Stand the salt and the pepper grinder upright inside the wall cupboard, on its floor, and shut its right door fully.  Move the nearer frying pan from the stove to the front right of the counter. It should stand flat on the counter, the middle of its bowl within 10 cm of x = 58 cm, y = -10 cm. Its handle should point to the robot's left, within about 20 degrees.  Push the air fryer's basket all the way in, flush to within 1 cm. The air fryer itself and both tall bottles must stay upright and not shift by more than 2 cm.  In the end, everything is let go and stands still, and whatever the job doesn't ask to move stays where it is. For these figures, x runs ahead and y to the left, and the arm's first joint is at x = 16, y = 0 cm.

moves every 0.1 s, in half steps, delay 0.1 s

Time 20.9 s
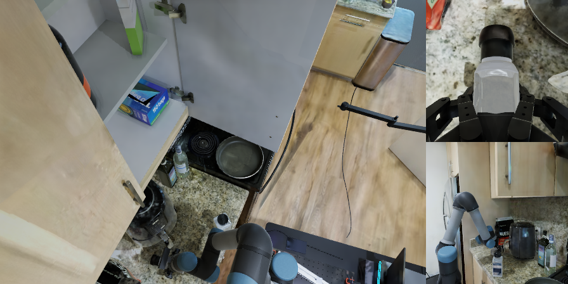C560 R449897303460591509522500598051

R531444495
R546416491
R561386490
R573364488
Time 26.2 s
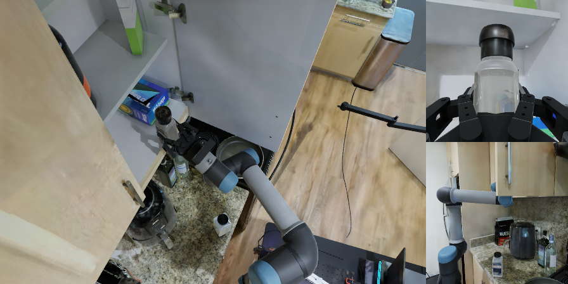C560 R458711390425459552557500582051

R421542552
R452536529
R475526514
R488514506
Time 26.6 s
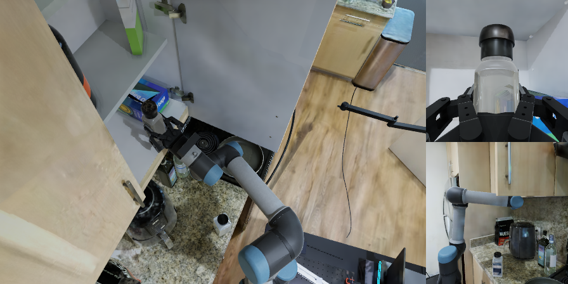C560 R449715396426459553558500582051

R495508504
hold
hold
hold
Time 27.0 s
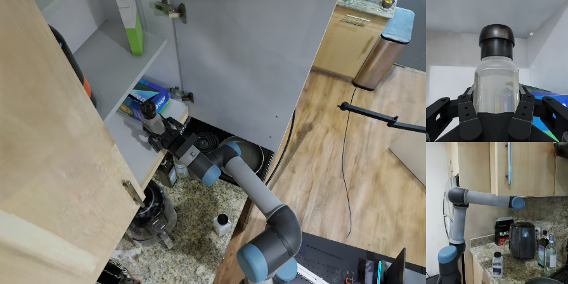C560 R448716396426459553558500582051

R501500498
R501502498
hold
R501504498
R501506498
R503510500
R502510501
R502510501
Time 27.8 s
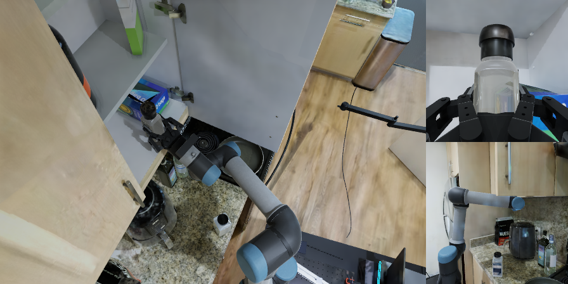C560 R448717396426458553558500582051

R502510501
R502510501
R502510501
R500500500
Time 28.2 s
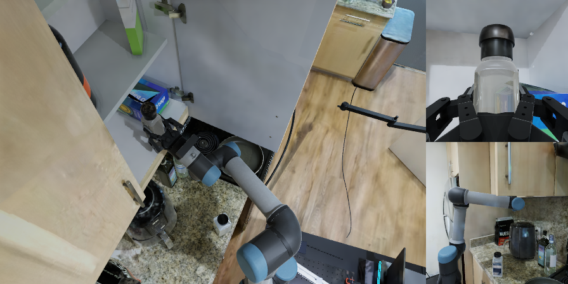C560 R448717396426458552558500582051

hold
R499498502
R500496500
hold
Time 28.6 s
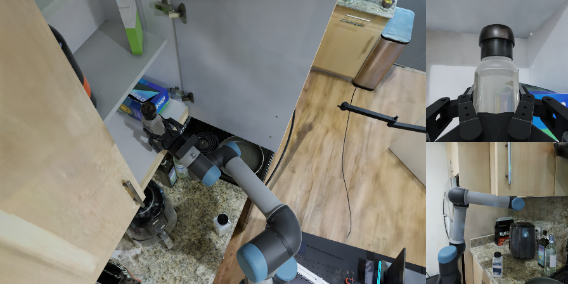C560 R448717396426458553558500582051

hold
R501496498
R501496498
R502496497502500501521
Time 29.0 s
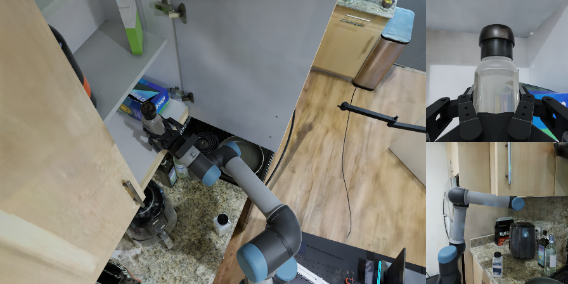C560 R448717396426459553558500582051

R502496497502500501521
R504498495502500501521
R505498496502500501521
R518498486502500501517
